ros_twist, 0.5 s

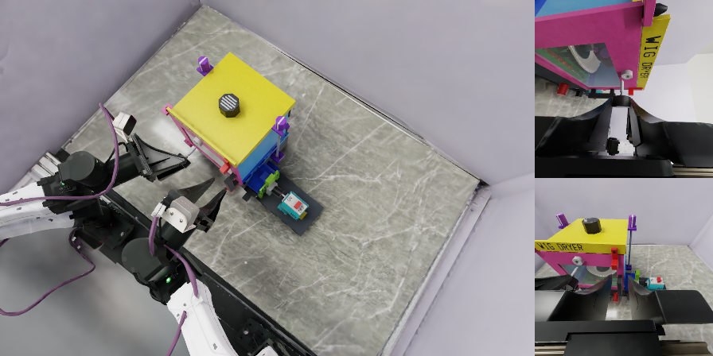R 246 23 263, 100 0 2, 0 -100 1, 33. L 254 135 243, 89 -44 -7, 1 -15 99, 34. Camera 201 -149 883, 20 15 -97, 58 -81 0

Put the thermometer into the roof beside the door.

right_twist: {linear: {x: 0.000, y: -0.001, z: 0.003}, angular: {x: 0.01, y: -0.01, z: -0.01}}
right_gripper: {position: 0.034}
left_twist: {linear: {x: 0.000, y: 0.001, z: 0.000}, angular: {x: 0.00, y: 0.01, z: 0.00}}
left_gripper: {position: 0.020}
